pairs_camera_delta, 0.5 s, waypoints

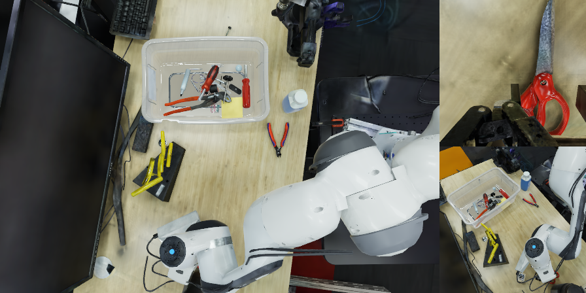R -60 358 990, 14 33 93, 91 -41 1, 54. Camera 1029, -1 -5 -100

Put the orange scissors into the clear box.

position x=-5 y=+2 z=+7 rotation rx=+0.2 ry=-0.4 rz=-0.2 grip=-40
